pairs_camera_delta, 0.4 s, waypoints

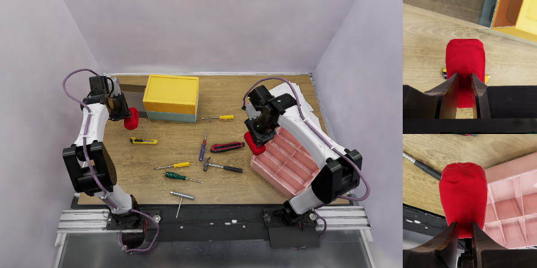R 216 37 896, -11 36 93, 90 -36 25, 15. L -310 -84 985, 12 -12 99, 96 -25 -14, 14. Camera 961, 0 -50 -87

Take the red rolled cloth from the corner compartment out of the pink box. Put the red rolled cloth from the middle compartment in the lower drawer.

R: position x=-114 y=-86 z=+94 rotation rx=+0.1 ry=+10.7 rz=+15.4 grip=-15 | L: position x=-13 y=-135 z=+69 rotation rx=+4.3 ry=+18.1 rz=+1.8 grip=-14
